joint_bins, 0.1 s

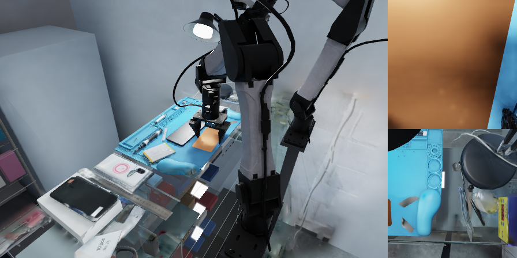R joints -13 77 98 -84 -7 -12, 273 -269 301, 47 2 -88, 1 -100 -2, 94. L joints -43 112 75 -53 -1 40, 257 -3 15, 0 1 -100, -99 -11 0, 83. Camera -56 586 514, 44 -69 -57, -84 -54 0

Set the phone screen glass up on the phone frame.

128 128 128 128 128 128 255 128 129 129 127 128 127 204
